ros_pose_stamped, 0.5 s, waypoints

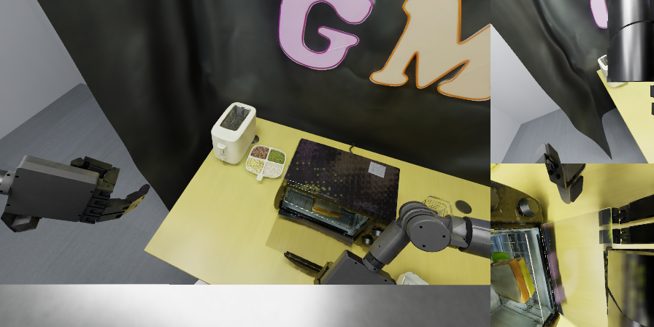R 182 -319 89, 64 -29 -71, 3 -91 40, 50, tips -107 -44 148, -125 -94 147, -107 -117 147, -51 -80 41, -34 -101 42. L 354 402 364, 90 29 -33, 29 -96 -4, 163, tips -105 6 160, -199 182 118, -177 207 118, -47 84 40, -29 104 40. Base. Camera 36 0 850, 59 0 -81, 0 -100 0
right_pose: {position: {x: 0.1821, y: -0.3188, z: 0.0886}, orientation: {x: 0.922, y: 0.084, z: 0.328, w: 0.188}}
right_gripper: {position: 0.0500}
right_thumb: {thumb_x: -0.1071, thumb_y: -0.0439, thumb_z: 0.1475}
right_index: {index_x: -0.1250, index_y: -0.0940, index_z: 0.1466}
right_middle: {middle_x: -0.1071, middle_y: -0.1174, middle_z: 0.1469}
right_ring: {ring_x: -0.0515, ring_y: -0.0799, ring_z: 0.0410}
right_little: {little_x: -0.0343, little_y: -0.1010, little_z: 0.0423}
left_pose: {position: {x: 0.3543, y: 0.4018, z: 0.3637}, orientation: {x: -0.807, y: -0.109, z: -0.571, w: 0.101}}
left_gripper: {position: 0.1630}
left_thumb: {thumb_x: -0.1051, thumb_y: 0.0062, thumb_z: 0.1601}
left_index: {index_x: -0.1991, index_y: 0.1821, index_z: 0.1181}
left_middle: {middle_x: -0.1774, middle_y: 0.2072, middle_z: 0.1184}
left_ring: {ring_x: -0.0470, ring_y: 0.0839, ring_z: 0.0401}
left_little: {little_x: -0.0287, little_y: 0.1037, little_z: 0.0404}
base: {forward: 0.0000, left: 0.0000, turn_left: 0.000}

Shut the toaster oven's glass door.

right_pose: {position: {x: 0.1911, y: -0.3232, z: 0.1146}, orientation: {x: 0.922, y: 0.085, z: 0.328, w: 0.189}}
right_gripper: {position: 0.0468}
right_thumb: {thumb_x: -0.1069, thumb_y: -0.0439, thumb_z: 0.1476}
right_index: {index_x: -0.1246, index_y: -0.0936, index_z: 0.1465}
right_middle: {middle_x: -0.1071, middle_y: -0.1173, middle_z: 0.1468}
right_ring: {ring_x: -0.0517, ring_y: -0.0801, ring_z: 0.0407}
right_little: {little_x: -0.0346, little_y: -0.1012, little_z: 0.0415}
left_pose: {position: {x: 0.3544, y: 0.4019, z: 0.3639}, orientation: {x: -0.807, y: -0.109, z: -0.572, w: 0.101}}
left_gripper: {position: 0.1622}
left_thumb: {thumb_x: -0.1050, thumb_y: 0.0059, thumb_z: 0.1602}
left_little: {little_x: -0.0289, little_y: 0.1038, little_z: 0.0399}
base: {forward: 0.0000, left: 0.0000, turn_left: 0.001}
